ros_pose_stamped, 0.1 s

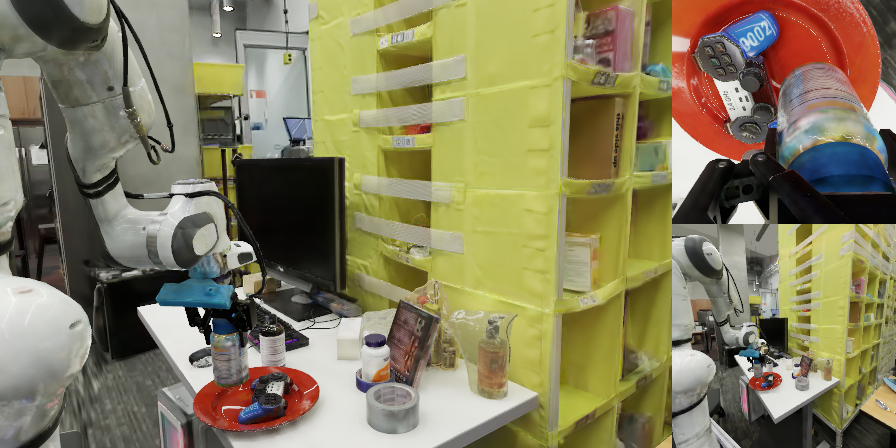R 456 153 142, 21 7 -97, -31 95 0, 72. Camera -164 -509 503, 84 53 -14, 53 -85 -4
pose: {position: {x: 0.4565, y: 0.1530, z: 0.1419}, orientation: {x: -0.157, y: 0.981, z: 0.016, w: 0.112}}
gripper: {position: 0.0724}

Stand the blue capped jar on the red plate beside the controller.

pose: {position: {x: 0.4585, y: 0.1515, z: 0.1129}, orientation: {x: -0.157, y: 0.981, z: 0.014, w: 0.114}}
gripper: {position: 0.0329}
